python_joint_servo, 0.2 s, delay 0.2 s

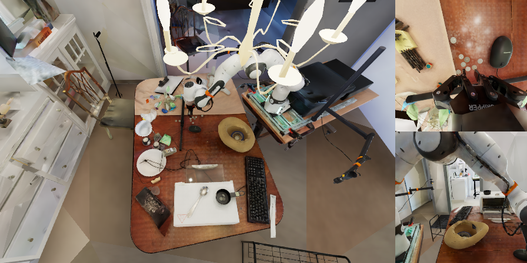R joints -20 54 -4 -86 6 140 9, 645 -274 56, -1 1 -100, 58 81 0, 32. Camera 991 578 1195, -24 -49 -84, -90 43 0
arm.servo_j([-0.344, 0.942, -0.069, -1.495, 0.106, 2.444, 0.156])
arm.gripper.move(0.032)

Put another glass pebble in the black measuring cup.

arm.servo_j([-0.328, 0.958, -0.084, -1.479, 0.113, 2.452, 0.225])
arm.gripper.move(0.031)
